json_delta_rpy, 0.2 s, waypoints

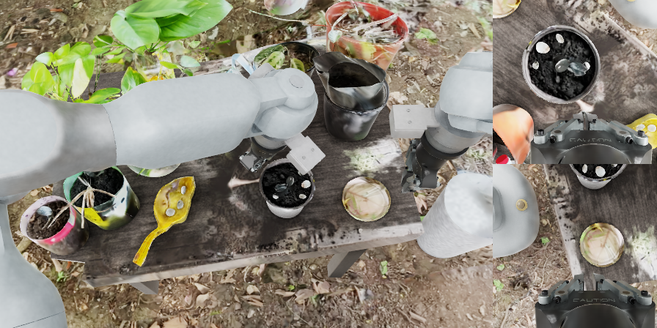R 448 -256 187, 0 0 -100, 99 -11 0, 14. L 520 32 139, 15 15 -98, -70 71 1, 5. Camera 144 27 882, 46 3 -89, 0 -100 -3

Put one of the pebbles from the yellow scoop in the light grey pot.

{"right": {"position": {"x": 0.1, "y": 0.0, "z": -0.1}, "rotation": {"roll": 0.0, "pitch": 0.0, "yaw": 0.1}}, "left": {"position": {"x": 4.4, "y": -25.1, "z": -4.1}, "rotation": {"roll": -0.4, "pitch": -0.1, "yaw": -0.4}, "grip": 0.00}}
